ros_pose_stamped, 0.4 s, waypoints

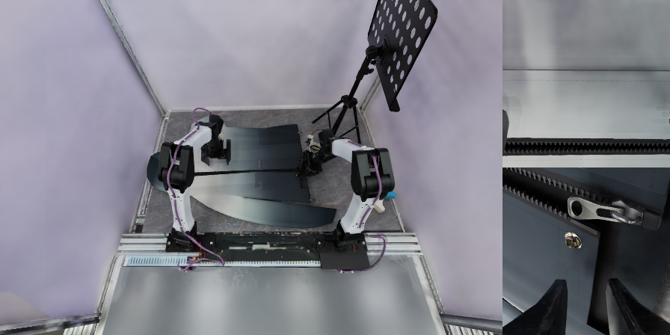R 305 -180 35, 7 54 -84, 4 -84 -54, 22. L 376 219 38, 15 2 -99, 5 -100 -1, 87. Camera -174 23 944, 50 3 -87, 1 -100 -3
right_pose: {position: {x: 0.3046, y: -0.1798, z: 0.0351}, orientation: {x: -0.959, y: -0.008, z: -0.041, w: 0.281}}
right_gripper: {position: 0.0221}
left_pose: {position: {x: 0.3763, y: 0.2187, z: 0.0381}, orientation: {x: -0.997, y: -0.023, z: -0.074, w: 0.006}}
left_gripper: {position: 0.0870}

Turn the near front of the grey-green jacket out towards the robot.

right_pose: {position: {x: 0.3054, y: -0.1724, z: 0.0249}, orientation: {x: -0.960, y: -0.005, z: -0.036, w: 0.278}}
right_gripper: {position: 0.0224}
left_pose: {position: {x: 0.3769, y: 0.2189, z: 0.0259}, orientation: {x: -0.997, y: -0.022, z: -0.075, w: 0.004}}
